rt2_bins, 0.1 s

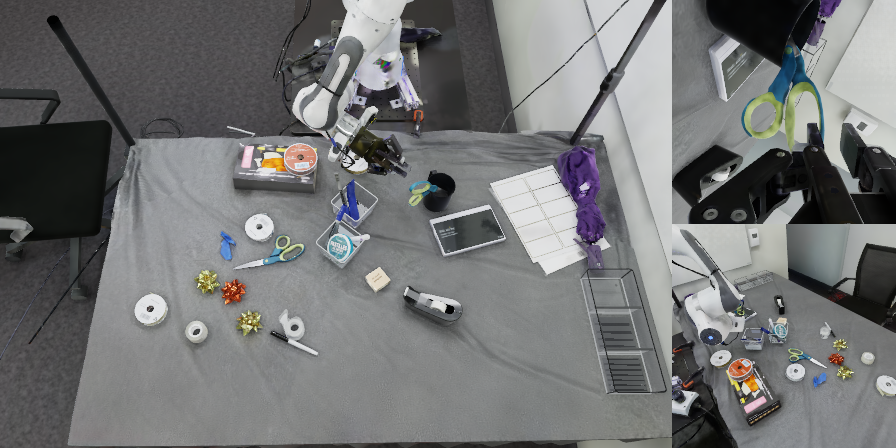R 442 44 183, 46 84 -29, -24 44 86, 21. Camera 1221 -157 1392, -45 1 -89, 1 100 0

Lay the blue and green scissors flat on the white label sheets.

0 128 128 128 129 128 128 194
